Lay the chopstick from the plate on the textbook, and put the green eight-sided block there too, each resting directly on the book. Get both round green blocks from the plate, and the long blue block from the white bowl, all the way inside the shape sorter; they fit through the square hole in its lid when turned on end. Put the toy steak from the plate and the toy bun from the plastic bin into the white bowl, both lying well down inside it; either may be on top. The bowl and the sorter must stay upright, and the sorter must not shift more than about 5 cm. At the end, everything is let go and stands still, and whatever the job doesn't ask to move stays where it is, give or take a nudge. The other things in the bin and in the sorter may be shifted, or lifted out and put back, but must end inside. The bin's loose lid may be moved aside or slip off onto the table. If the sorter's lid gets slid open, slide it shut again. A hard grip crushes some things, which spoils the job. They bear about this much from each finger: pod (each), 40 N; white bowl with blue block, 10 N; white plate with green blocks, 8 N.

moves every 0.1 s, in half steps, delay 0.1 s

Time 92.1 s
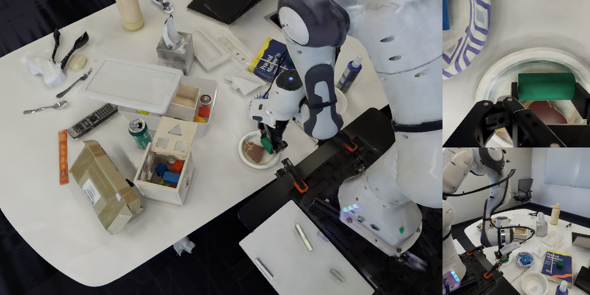C563 R541736373500600498549498413060e548572359

R507372516
R515406519506500498490
R521446513506498496490
R514476499504496494490
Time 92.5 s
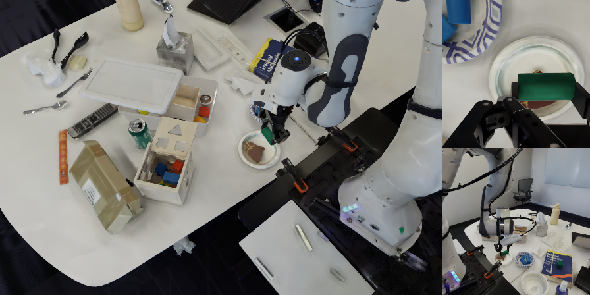C563 R541721375498600498547499412060e568556361

R506490498504496494490
R502494502504496496490
R502494506504498496490
R502494508
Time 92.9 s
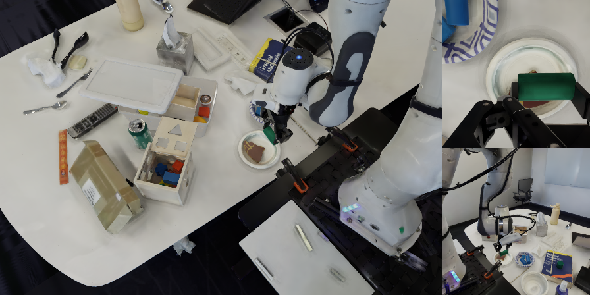C563 R542720374499600498548498412060e571554360

R500494508
R498494506
R496496504
hold
